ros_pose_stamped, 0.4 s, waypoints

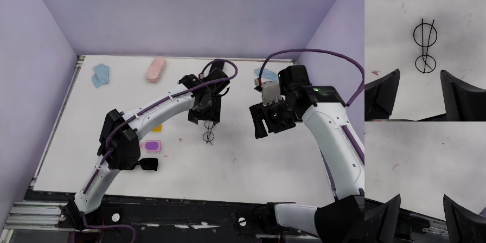R 267 -284 173, 30 12 -95, 36 -93 0, 64. L 346 -94 95, 31 -21 -93, -13 -98 18, 62. Camera -46 -12 778, 49 1 -87, 3 -100 0
right_pose: {position: {x: 0.2675, y: -0.2840, z: 0.1726}, orientation: {x: -0.970, y: -0.179, z: -0.162, w: 0.031}}
right_gripper: {position: 0.0640}
left_pose: {position: {x: 0.3459, y: -0.0943, z: 0.0952}, orientation: {x: 0.980, y: -0.049, z: 0.165, w: 0.100}}
left_gripper: {position: 0.0622}

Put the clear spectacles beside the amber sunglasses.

right_pose: {position: {x: 0.2673, y: -0.2840, z: 0.1726}, orientation: {x: -0.970, y: -0.179, z: -0.162, w: 0.031}}
right_gripper: {position: 0.0630}
left_pose: {position: {x: 0.3441, y: -0.0924, z: 0.0904}, orientation: {x: 0.981, y: -0.052, z: 0.161, w: 0.096}}
left_gripper: {position: 0.0630}
